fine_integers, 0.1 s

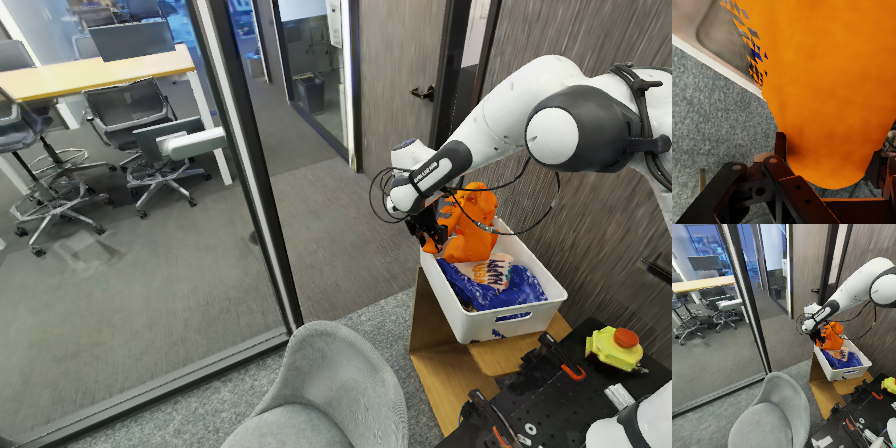R 596 -83 199, -26 -16 -95, -94 -20 29, 51. Camera 83 463 933, 69 -31 -65, -48 -87 -8
59618,-8316,19890,22251,-17705,-1461,5130

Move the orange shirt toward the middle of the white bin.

56619,-8486,22807,22694,-17433,-1199,1191
